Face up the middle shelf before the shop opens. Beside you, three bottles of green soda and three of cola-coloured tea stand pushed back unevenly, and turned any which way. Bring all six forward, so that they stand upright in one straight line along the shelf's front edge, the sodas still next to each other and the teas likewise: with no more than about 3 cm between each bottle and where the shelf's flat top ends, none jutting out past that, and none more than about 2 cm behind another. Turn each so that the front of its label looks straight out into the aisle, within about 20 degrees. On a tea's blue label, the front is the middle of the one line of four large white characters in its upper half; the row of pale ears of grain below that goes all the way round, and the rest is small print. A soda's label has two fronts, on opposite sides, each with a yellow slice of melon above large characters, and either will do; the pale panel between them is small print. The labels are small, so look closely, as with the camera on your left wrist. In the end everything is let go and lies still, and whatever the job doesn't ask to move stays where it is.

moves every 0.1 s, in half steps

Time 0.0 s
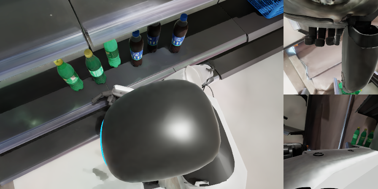C567 R464655299423493436439477576105e547625322 L458655203409515539459476412104e549627207

R493500507496508499463
R484498514490518496463
R474496524485532494488
R467492529483538493500
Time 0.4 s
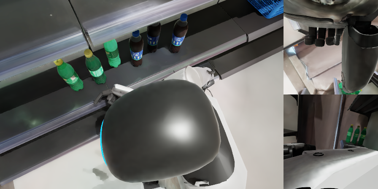C567 R461656302415492447449483584067e548627319 L458655203409515539459476412104e549627207

R463492531483542493500
R463492533485544494500
R462492535487544494500
R464490537489544494500
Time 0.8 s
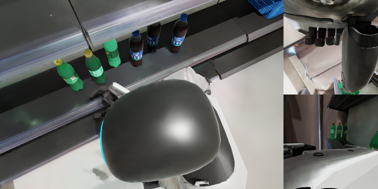C567 R454654308404491473473493596067e545632312 L458655203409515539459476412104e549627207

R464488537493544495500
R464488537493544493500
R464486537495544493500
R466486539495546491500
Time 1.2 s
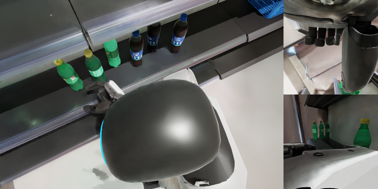C567 R447652314400494501501499600067e536638303 L458655203409515539459476412104e549627207

R468484537497546491500
R470484538498546490500e425516423
R470484536498544488500e419506421
R471480540502544486500
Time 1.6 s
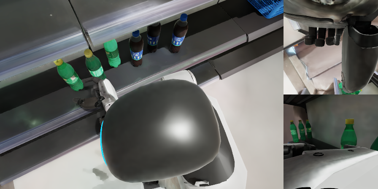C567 R440649321404499529529503596067e522640291 L458655203409515539459476412104e549627207

R469472542502544486500
R470474536501544484500
R460464538498540486500e389454448
R452454547500538486500
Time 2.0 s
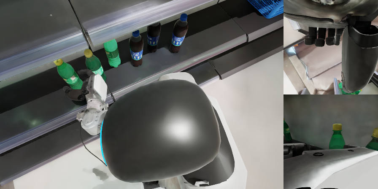C567 R433643329416507554554503584067e504636283 L458655203409515539459476412104e549627207

R465466531504522490500
R482484509505508493500
R493486495
R487474490505496505500
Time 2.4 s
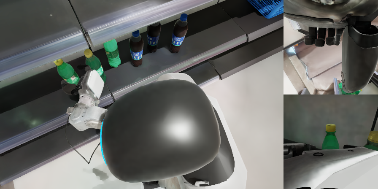C567 R432644333422512561562499579067e496631281 L458655203409515539459476412104e549627207

R484470487505496507500
R482470485505496507500
R486476488503496505500
R491486493
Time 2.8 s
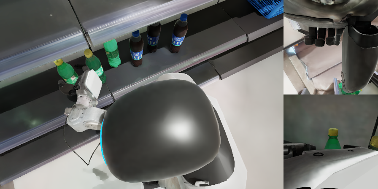C567 R431641332421510560561499580067e495631281 L458655203409515539459476412104e549627207

R495492495
R496494497
hold
hold
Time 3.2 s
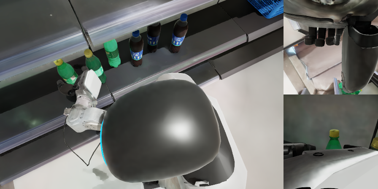C567 R430640331421509560560499580067e495630281 L458655203409515539459476412104e549627207

hold
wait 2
R480494521
R459488542500502500500
R456492550
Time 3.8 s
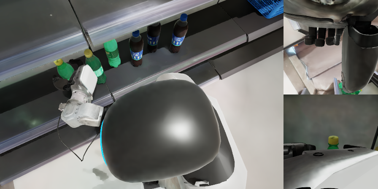C567 R425637336421507561561499579067e491628283 L458655203409515539459476412104e549627207

R459506542495500495500
R461508542495500495500e461466516
R468506534e469468507
R484506526
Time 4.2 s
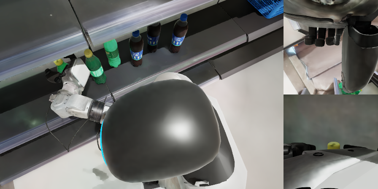C567 R419637342421510560560500580067e484623286 L458655203409515539459476412104e549627207

R497506520502502498460
R498500510502500500460
R499498504502500502471
R499496504500500502485
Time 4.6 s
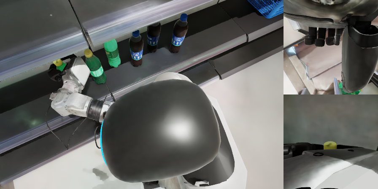C567 R418637343421511560561499580028e483622287 L458655203409515539459476412104e549627207

R499496504500500502486
R499498504500500502486
R500496502502500502486
R500476502
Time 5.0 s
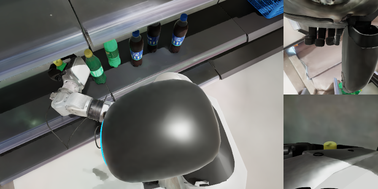C567 R418637343421511560560499580028e483622287 L458655203409515539459476412104e549627207

R500456502
R493458495502492500490
R485458492503482505490e503498482
R476460484505470509490e514512486
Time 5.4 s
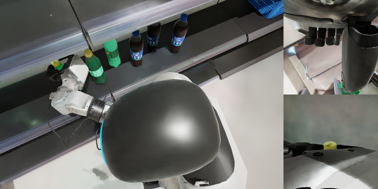C567 R417636341416514552553500585028e484623286 L458655203409515539459476412104e549627207

R480464487505464509490
R480468485505460507490
R477466478505458509490
R474464474502454510490
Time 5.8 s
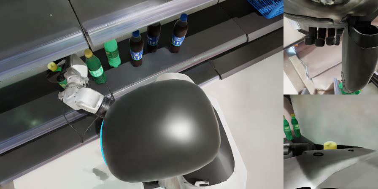C567 R414637337406516529530500596028e489628288 L458655203409515539459476412104e549627207

R476464472502454510490
R480466471500454510490
R481468467500454512490
R483468465500454512490
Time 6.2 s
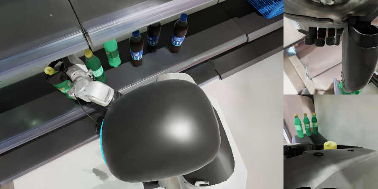C567 R413637332401517502502501600028e493632296 L458655203409515539459476412104e549627207

R486468463498452512490
R489464470498456514490
R490470472498462512490
R491468480498470514490
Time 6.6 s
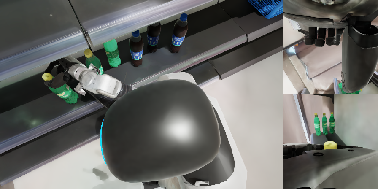C567 R412637327404516479479502598028e497634304 L458655203409515539459476412104e549627207

R492472485498476512490
R495472491498480512490
R497474493498482512490
R497476493498482512490
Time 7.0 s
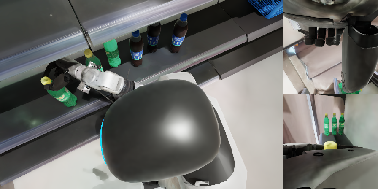C567 R412637323408515465465502594028e500634308 L458655203409515539459476412104e549627207

R496476497496484510490
R497476506496492510490
R498476512496498510490
R499476518498504510490
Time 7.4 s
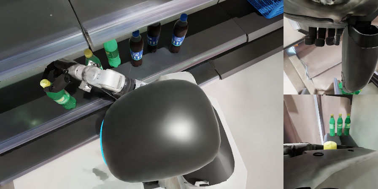C567 R412637320411514457457502590028e501634311 L458655203409515539459476412104e549627207

R497476518498504510490
R497476518498504510490
R497476518498504510490
R498476516499504508490
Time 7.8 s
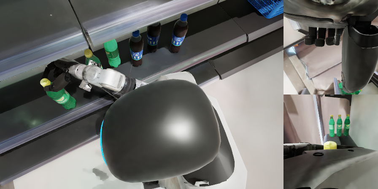C567 R412637321410513458458503591028e501634311 L458655203409515539459476412104e549627207

R498480512499502506490
R497484506
R498486502
R498488500
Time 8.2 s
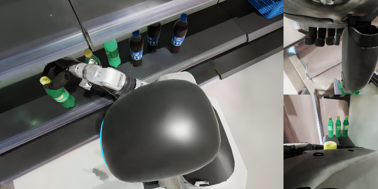C567 R412636323410512458458503591028e501634311 L458655203409515539459476412104e549627207

R498490500
R498494500
hold
hold
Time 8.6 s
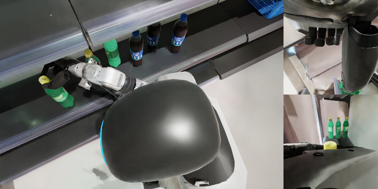C567 R411635322410511458458502591028e501634311 L458655203409515539459476412104e549627207

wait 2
R499508508
R498514514
R498522512
R501528508
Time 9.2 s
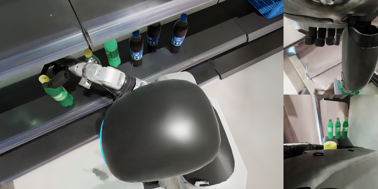C567 R411636324410510458458502591028e502634312 L458655203409515539459476412104e549627207

R502524502500502498532
R502516500500502498532
R502514502500502498519
R510538504498502488505
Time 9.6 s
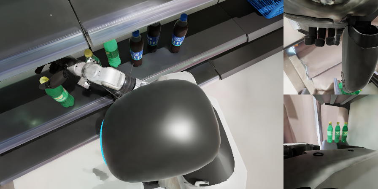C567 R409632324410505457457497590048e502634311 L458655203409515539459476412104e549627207

R512544504496502485500
R512546504496502485500
R510538502496502487500
R519516495497510491517
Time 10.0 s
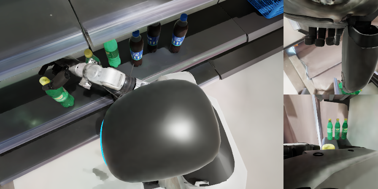C567 R411636324409509459459501591051e502635310 L458655203409515539459476412104e549627207

R528496486496520497517
R546466481499534504510
R554450480501542506505
R565446498503546507500
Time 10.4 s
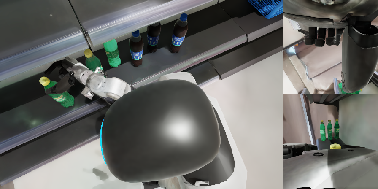C567 R418632321403507478478503598061e503637300 L458655203409515539459476412104e549627207

R571460513501546504500
R570464533505548505500
R565470540505546505500
R539482524504528503500
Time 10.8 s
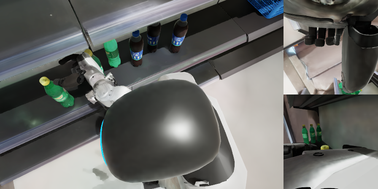C567 R430626328400504507507501600061e503637291 L458655203409515539459476412104e549627207

R536484526504526503500
R541484535504532503500
R550484544506538503500
R548486544506538503500
